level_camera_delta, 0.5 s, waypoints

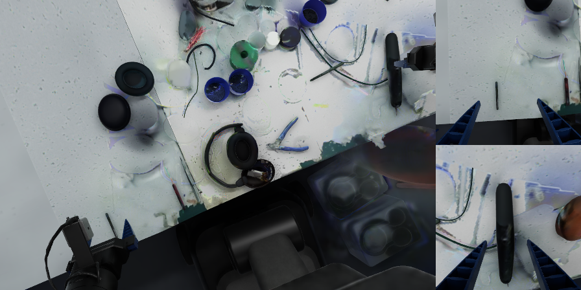R 560 769 205, -1 99 17, 100 0 9, 60. L -200 730 -210, -11 91 40, 92 -5 38, 87. Camera 843, 7 100 -1, 100 -7 0

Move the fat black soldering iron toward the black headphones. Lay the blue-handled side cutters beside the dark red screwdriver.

R500500500500500500499 L634534622513530473501
